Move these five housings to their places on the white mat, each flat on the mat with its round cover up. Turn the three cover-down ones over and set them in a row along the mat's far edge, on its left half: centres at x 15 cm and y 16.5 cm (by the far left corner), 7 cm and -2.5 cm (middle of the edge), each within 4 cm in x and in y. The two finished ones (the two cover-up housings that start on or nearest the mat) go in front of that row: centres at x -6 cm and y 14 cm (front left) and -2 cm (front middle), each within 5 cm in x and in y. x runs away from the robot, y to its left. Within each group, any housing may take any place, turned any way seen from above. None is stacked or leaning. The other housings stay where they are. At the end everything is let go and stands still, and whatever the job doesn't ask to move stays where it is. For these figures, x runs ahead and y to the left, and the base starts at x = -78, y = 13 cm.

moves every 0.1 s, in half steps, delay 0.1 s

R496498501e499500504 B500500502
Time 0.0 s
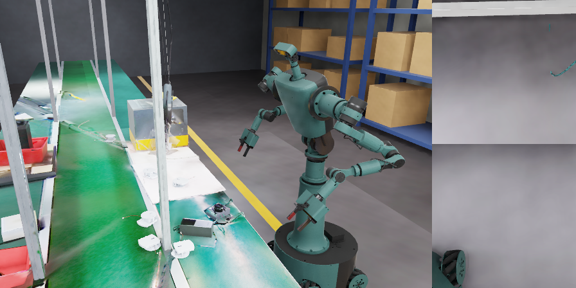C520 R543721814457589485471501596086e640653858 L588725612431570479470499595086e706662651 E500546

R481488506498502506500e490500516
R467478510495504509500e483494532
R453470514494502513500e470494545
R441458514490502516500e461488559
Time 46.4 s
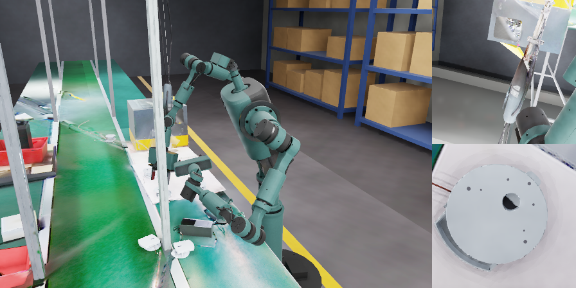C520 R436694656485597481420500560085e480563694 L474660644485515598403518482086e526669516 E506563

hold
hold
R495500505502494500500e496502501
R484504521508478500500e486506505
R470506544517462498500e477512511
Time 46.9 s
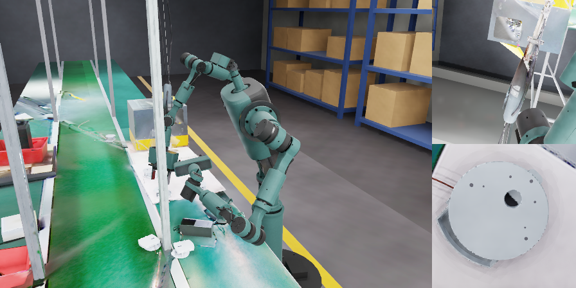C520 R436694657486597482417499556085e479564695 L474660644485515598403518482086e526669516 E506563

R457508574528450497500e469518515
R448508602534442496500e465522516
R441506628541442494500e465524518
R440498642545448493500e465524518
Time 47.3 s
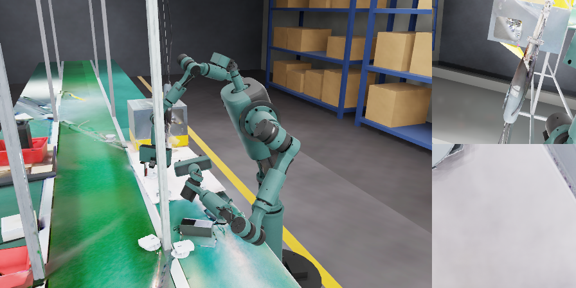C520 R426696675493600500402493518085e473567698 L474660644485515598403518482086e526669516 E506563

R445488639544456490500e471522517
R457486613535468490500e476518515
R474490570520482495500e485510509
R492496525507494498500e495502503
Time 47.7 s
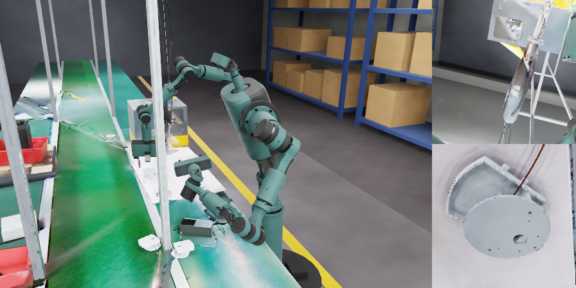C520 R415694702495596527401499487085e467572701 L474660644485515598403518482086e526669516 E506563

R499498504
hold
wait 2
R498510508
R497518514
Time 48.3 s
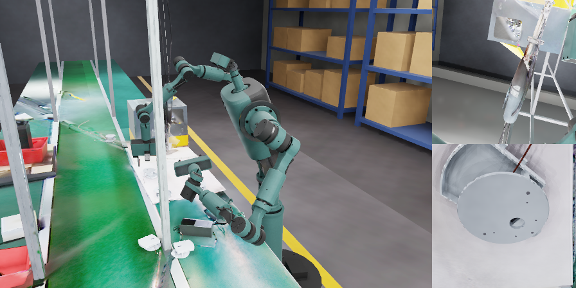C520 R415694704496596529401500485085e466572702 L474660644485515598403518482086e526669516 E506563

R498522516
R498522518
R498520518
R498520516
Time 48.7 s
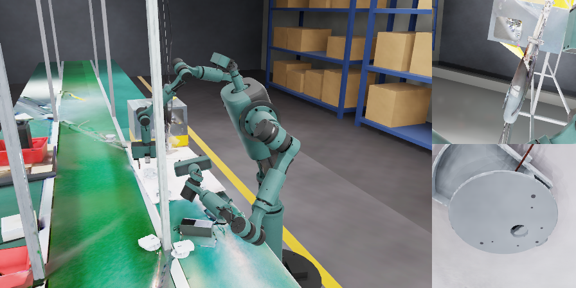C520 R415698707496596528401500485085e464574703 L474660644485515598403518482086e526669516 E506563

R500514510
R500516508
R498522508
R498526508
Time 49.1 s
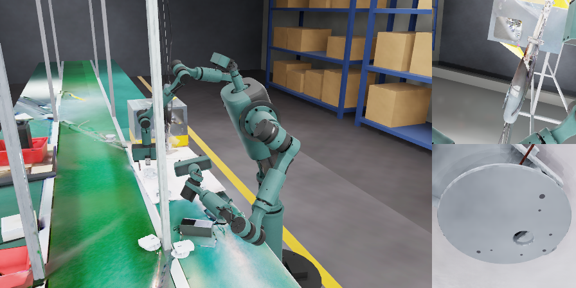C520 R415702709496596529401500485085e463577704 L474660644485515598403518482086e526669516 E506563

R500520506
R499514504
R500508502501500502460
R500502500501500502460
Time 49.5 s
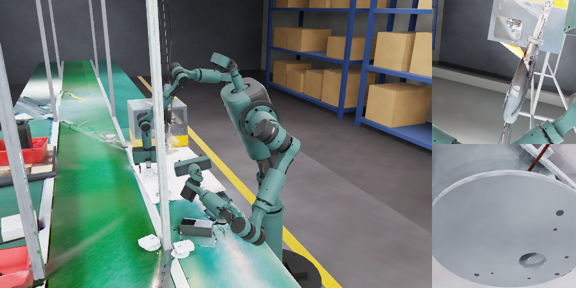C520 R414706711496596529401500485078e461579704 L474660644485515598403518482086e526669516 E506563

R500500500500500500460
R500500500500500500460
R500500500500500500460
R500500500500500500460
